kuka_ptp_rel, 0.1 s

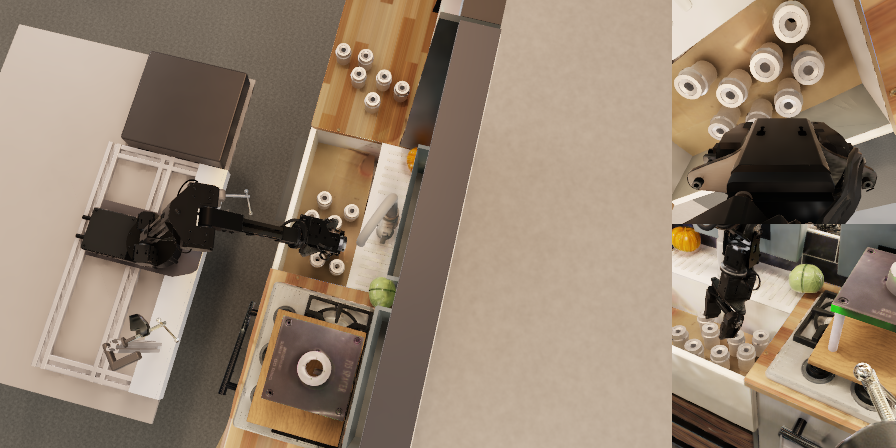R joints 11 28 14 16 64 32, 296 101 16, -28 18 -94, -51 -86 -2, 47. Camera 399 -114 1241, -5 20 -98, 97 24 0

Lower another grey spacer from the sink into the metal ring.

PTP_REL {A1 -0.61, A2 1.29, A3 0.01, A4 0.41, A5 -0.65, A6 -0.35}
GRIP(47.9)
